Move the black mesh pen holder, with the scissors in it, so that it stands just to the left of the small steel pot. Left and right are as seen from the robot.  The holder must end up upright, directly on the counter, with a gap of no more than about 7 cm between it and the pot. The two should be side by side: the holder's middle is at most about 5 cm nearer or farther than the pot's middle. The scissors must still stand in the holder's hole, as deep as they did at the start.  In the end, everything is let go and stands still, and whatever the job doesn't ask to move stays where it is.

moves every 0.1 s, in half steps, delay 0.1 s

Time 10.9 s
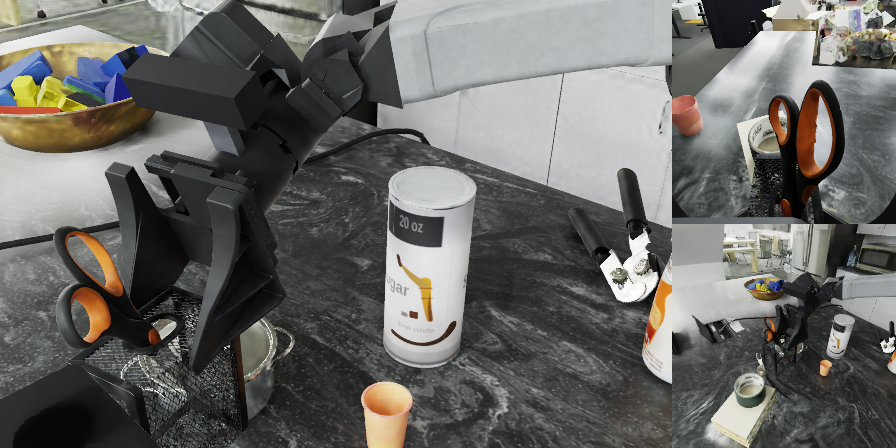C530 R470581348452536420415503552056

R502486500
R500486500
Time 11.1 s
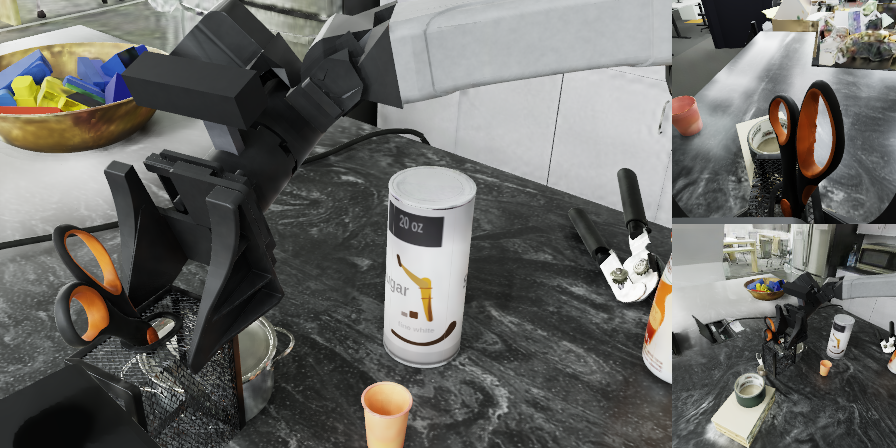C530 R470581348452536420415503552056

R500486500
R500486500
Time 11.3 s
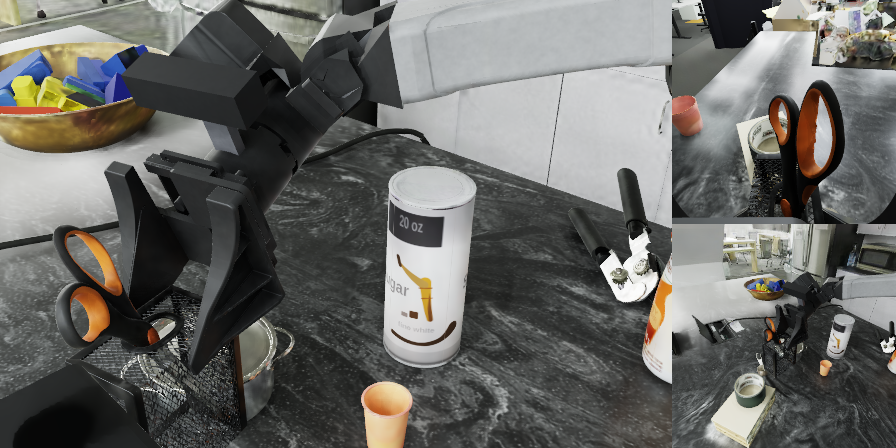C530 R470581348452536420415503552056

R500486502
R500486502
R500486502
R500486502
R500488502
R500490502
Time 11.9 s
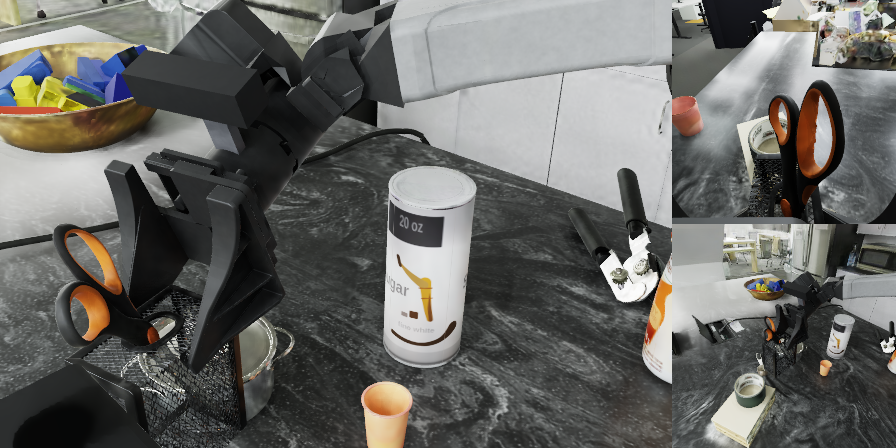C530 R471581348452536420415503552056

R500494502
hold
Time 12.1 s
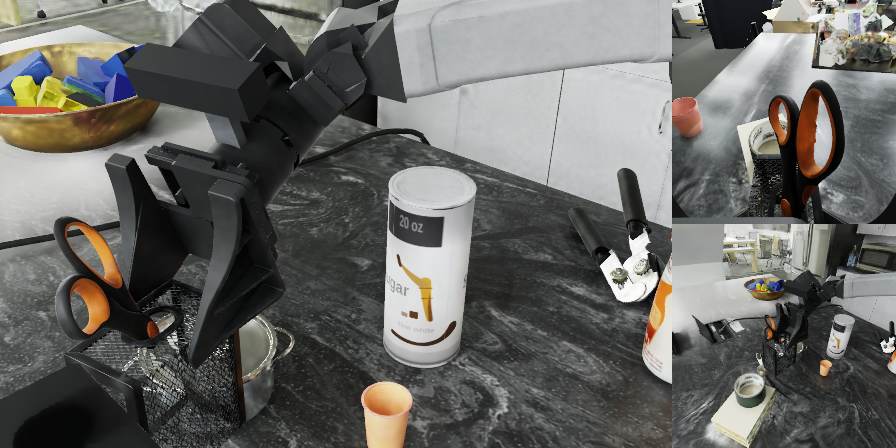C530 R471580348452535420415502552056

hold
hold
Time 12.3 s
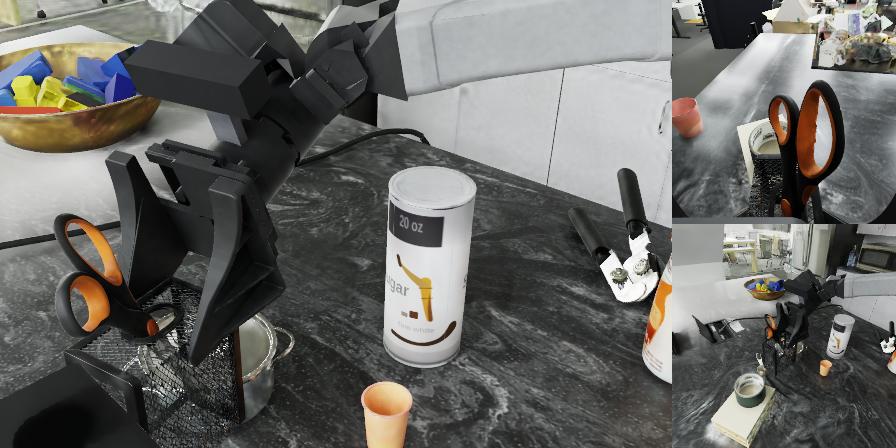C530 R471580348452535420415502552056

hold
R504520501
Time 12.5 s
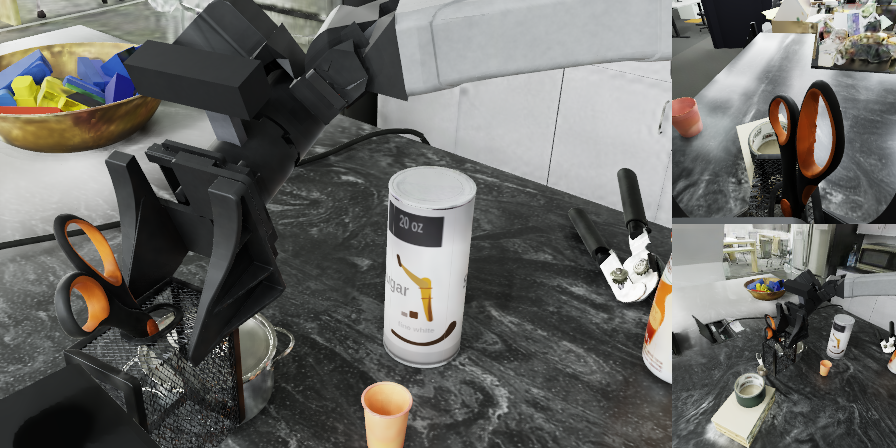C530 R471580348452536420415502552056

R508538502
R512566500
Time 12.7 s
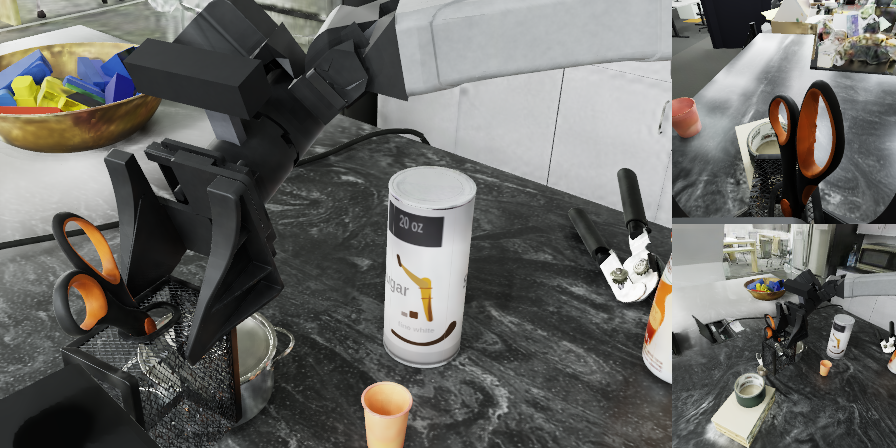C530 R470579348451535420415500552056

R516594499498500491490
R515604499497500487490
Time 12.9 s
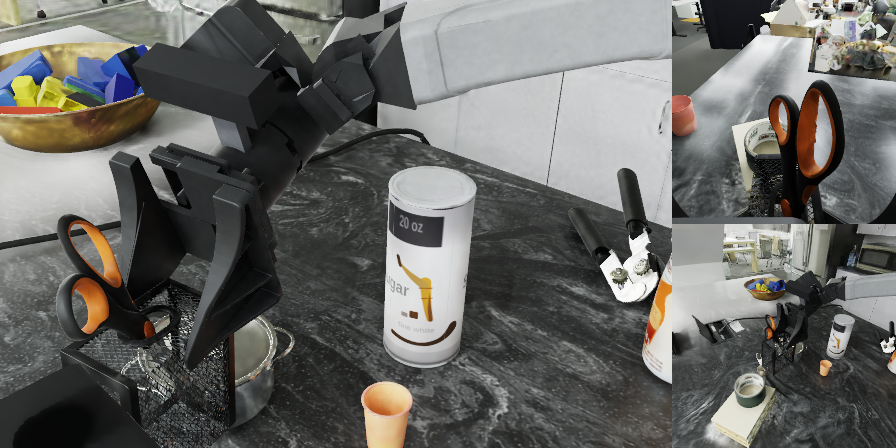C530 R470582348450534420415497553056

R516602501497500487490
R510588500498500489490
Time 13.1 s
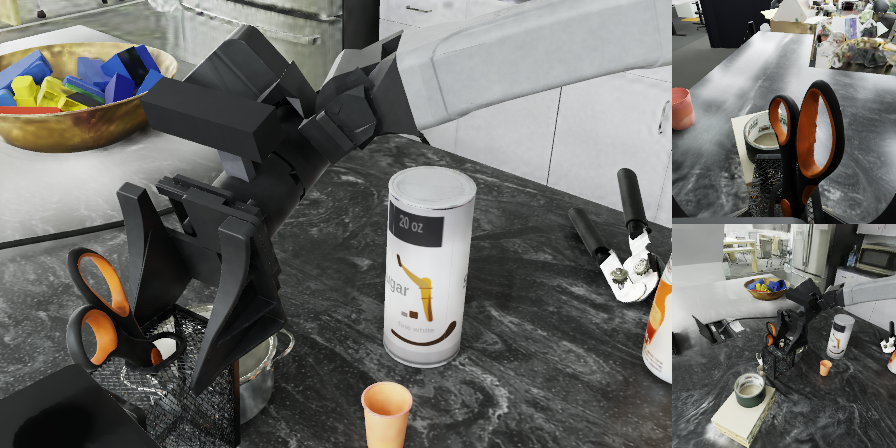C530 R470586348450534420415497553056

R508586500497500487490
R506580499497500485490
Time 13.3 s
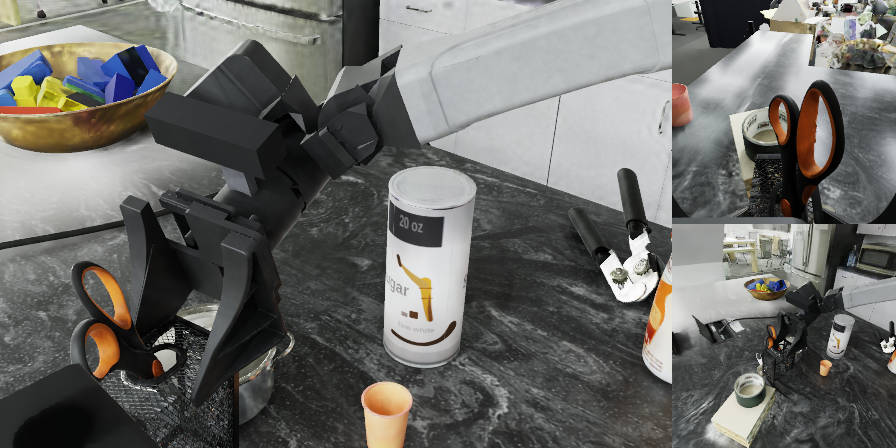C530 R470588348449533421415496553056

R506582499497500485490
R508584500497500483490
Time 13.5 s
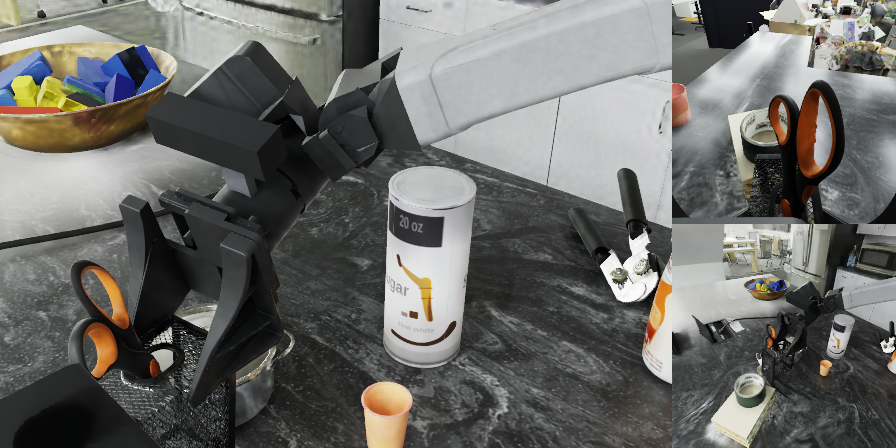C530 R470588348449533421415495553056

R508584500497498483490
R511586498498498481490
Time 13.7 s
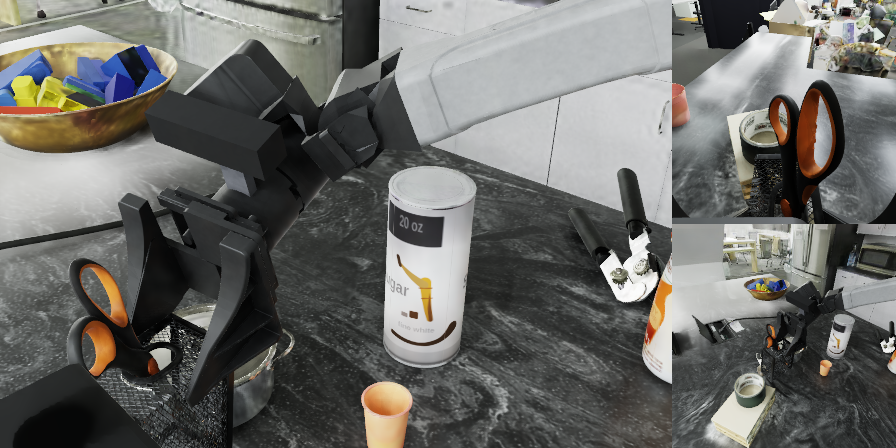C530 R469588348448532421415494553056

R511586498496500481490
R508582500497500483490
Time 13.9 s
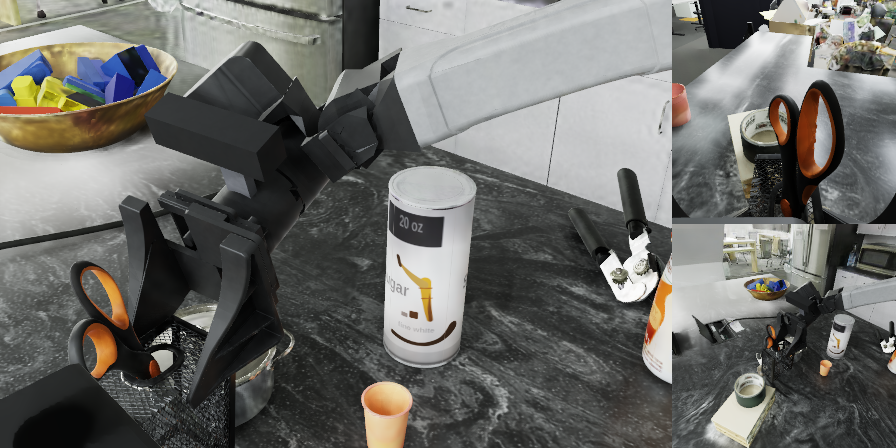C530 R470589348449533421415495553056

R508580500497498483490
R511576498497498483490
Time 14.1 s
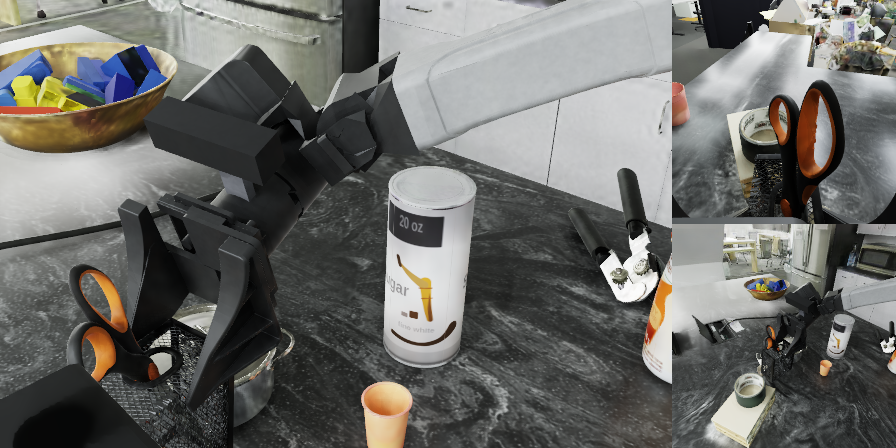C530 R469590348449533421415496553056

R511556498499500487490
R508526500
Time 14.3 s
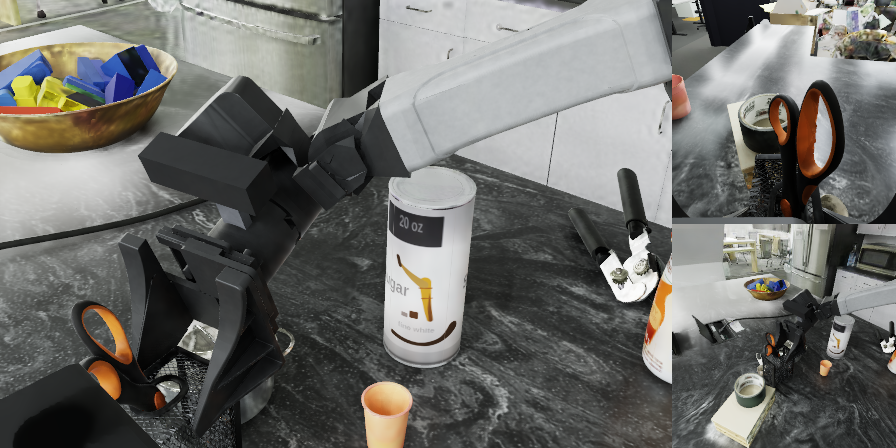C530 R470597348451535420415501553056

R502506500
R504506501
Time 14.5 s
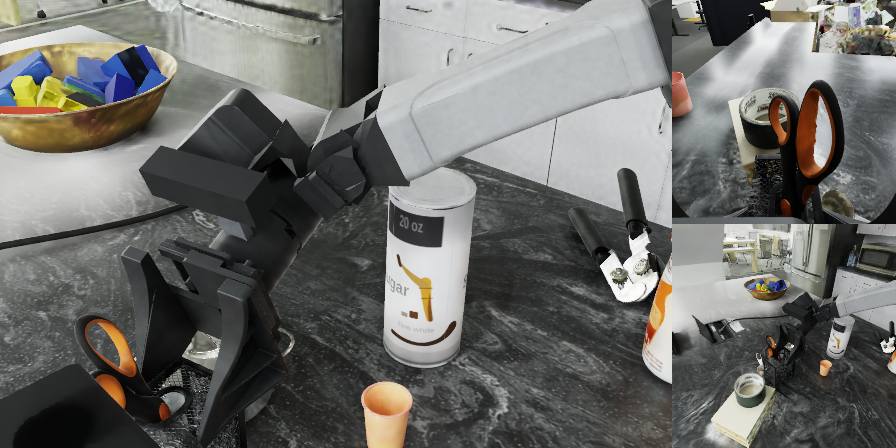C530 R470598348451535420415502553056

R504506501
R502506500
R502506500
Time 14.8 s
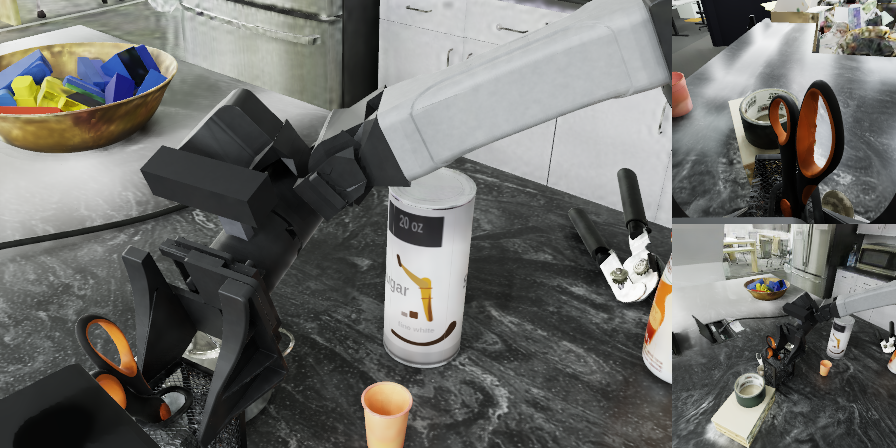C530 R470598348451535420415501552056

R502506500
R502506500
R502506500
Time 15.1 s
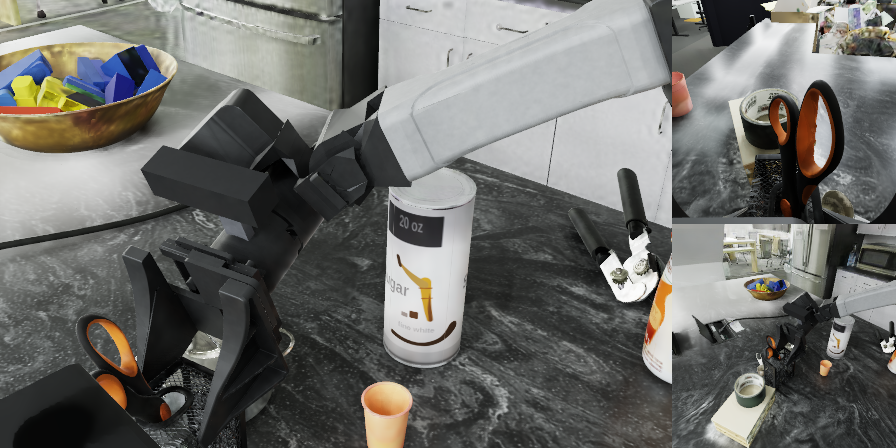C530 R470598348451535420415501552056

R502504500
R502506500
R502504502500500498519
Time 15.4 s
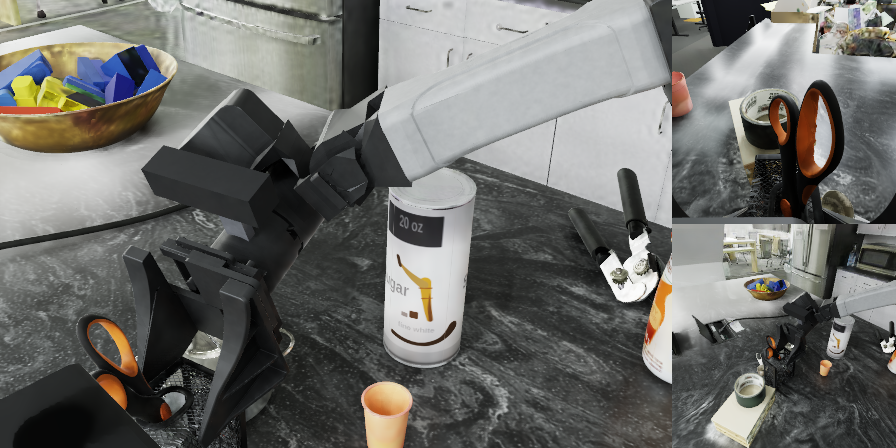C530 R471598348451535420415501552056

R500504502500500498519
R500504502500500498515
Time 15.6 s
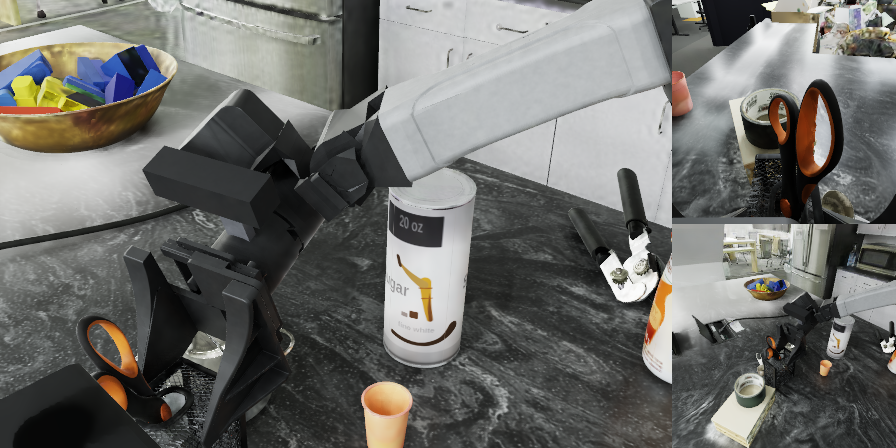C530 R471599348452535420415502552067

R491494502
R492492500
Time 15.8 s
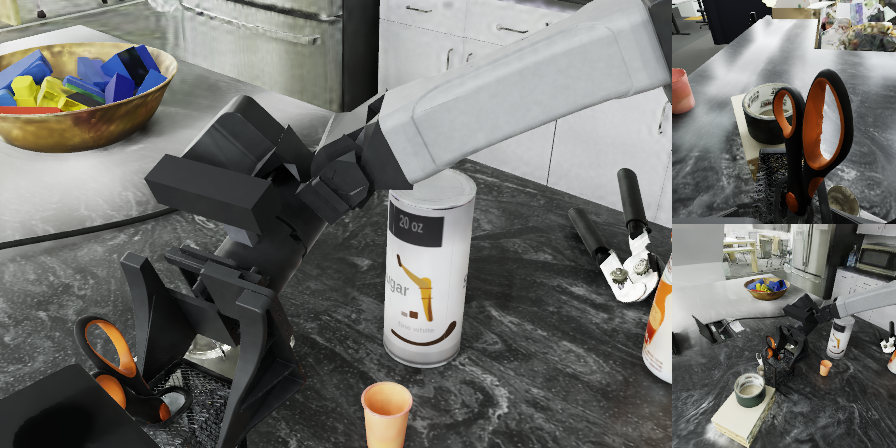C530 R472599348452536420415503552075

R492492500
R492492500
R492478500499500506500
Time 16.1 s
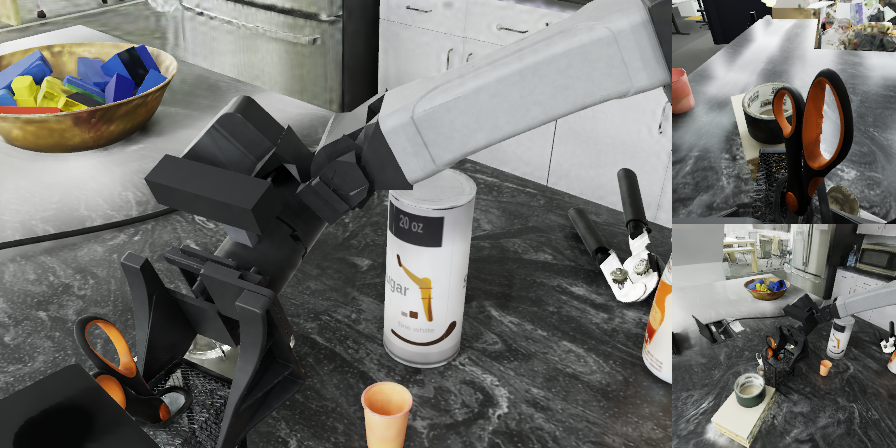C530 R472600348452536420415503552075

R492462500500500508500
R494446501501500513500
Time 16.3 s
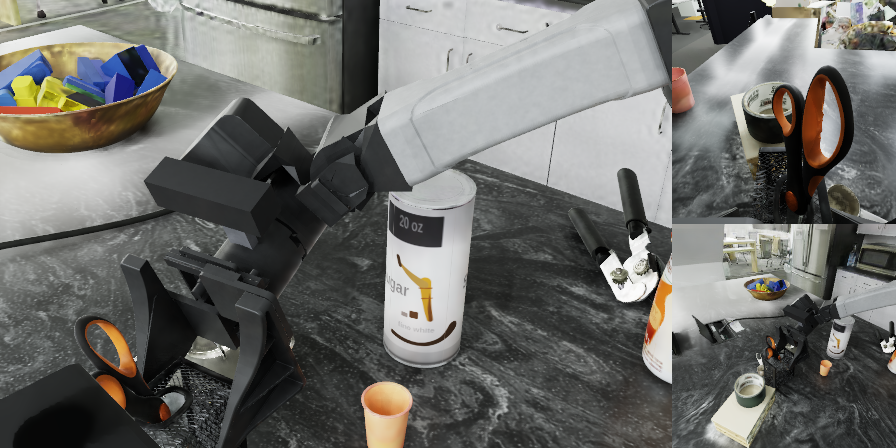C530 R472600348452536420415503552075

R494430501501500515500
R494424501501500516500
R494414501502500519500
R500410508503500517500
R505404517503500517500
R515400538502500519500
